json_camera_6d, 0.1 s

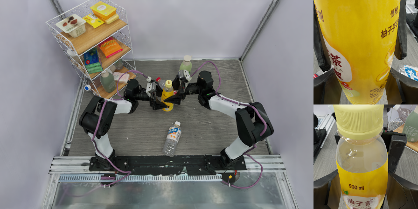R 47 -49 859, -100 7 -2, -7 -86 51, 58. L 57 -20 908, 99 9 -7, -11 87 -49, 57. Camera 959, -1 -50 -87
{"right": {"position": [0.047, -0.049, 0.859], "rotation": [-0.022, -0.506, -0.862, -0.068, -0.860, 0.506], "gripper": 0.058}, "left": {"position": [0.057, -0.020, 0.908], "rotation": [-0.018, -0.493, -0.870, -0.110, 0.865, -0.489], "gripper": 0.057}}

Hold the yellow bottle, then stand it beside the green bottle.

{"right": {"position": [0.047, -0.049, 0.859], "rotation": [-0.022, -0.506, -0.862, -0.068, -0.860, 0.506], "gripper": 0.017}, "left": {"position": [0.057, -0.020, 0.908], "rotation": [-0.018, -0.493, -0.870, -0.110, 0.865, -0.489], "gripper": 0.088}}
